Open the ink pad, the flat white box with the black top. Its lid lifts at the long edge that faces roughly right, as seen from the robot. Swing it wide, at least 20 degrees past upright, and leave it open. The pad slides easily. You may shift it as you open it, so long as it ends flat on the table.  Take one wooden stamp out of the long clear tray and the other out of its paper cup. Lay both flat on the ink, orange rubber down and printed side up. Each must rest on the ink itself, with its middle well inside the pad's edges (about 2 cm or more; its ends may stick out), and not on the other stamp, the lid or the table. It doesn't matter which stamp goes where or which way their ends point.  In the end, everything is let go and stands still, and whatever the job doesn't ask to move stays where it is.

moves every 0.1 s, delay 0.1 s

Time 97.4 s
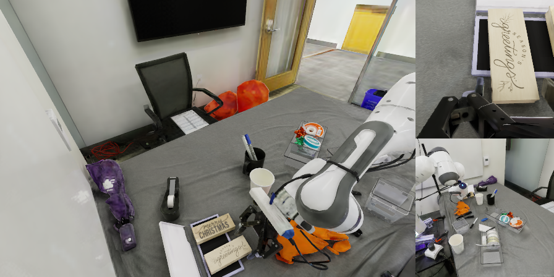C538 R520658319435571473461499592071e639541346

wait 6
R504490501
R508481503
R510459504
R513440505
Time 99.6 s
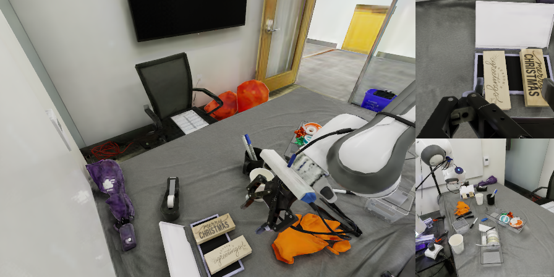C538 R523624321434571474462498592071e650512336

R502498499
hold
hold
hold
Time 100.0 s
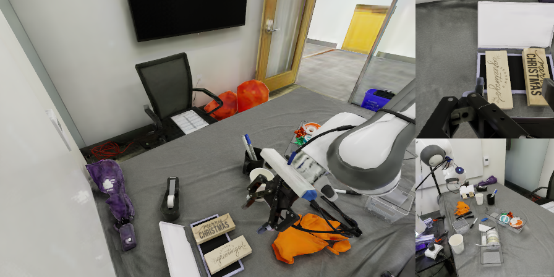C538 R523624320434570473462500592071e651512336

hold
hold
hold
hold
hold
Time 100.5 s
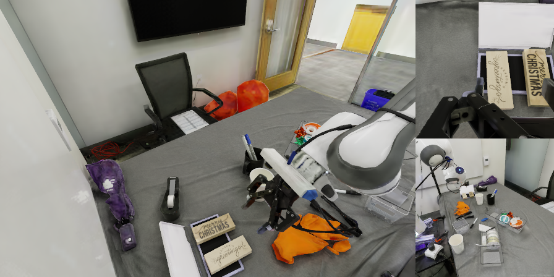C538 R523624320434570473461500592071e651512336

hold
hold
hold
hold
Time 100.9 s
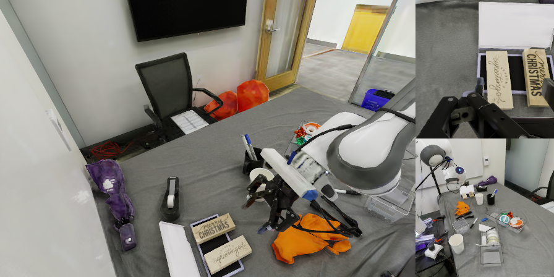C538 R523624320434570473461499592071e651512336

hold
hold
hold
hold
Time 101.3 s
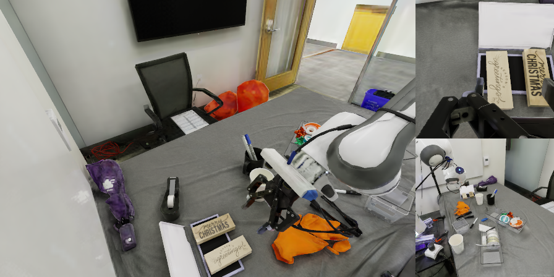C538 R523624320434570473461499592071e651512336

done
